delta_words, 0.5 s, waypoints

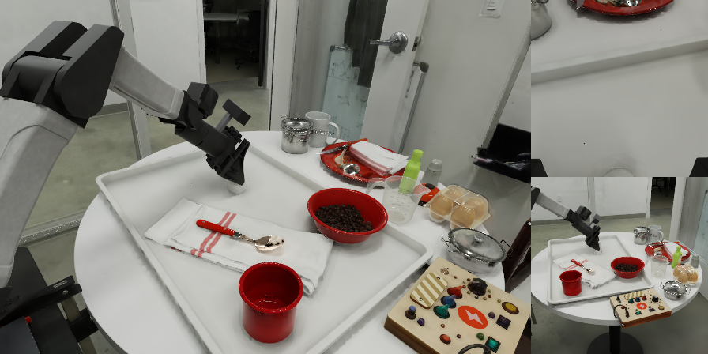R -53 409 699, 70 64 33, 43 0 -90, 37. Camera 449, 2 50 87, 100 -4 0

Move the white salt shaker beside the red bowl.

R left 4 up 69 near 33 tipaway 2 ccw 2 tipright 1 close 12
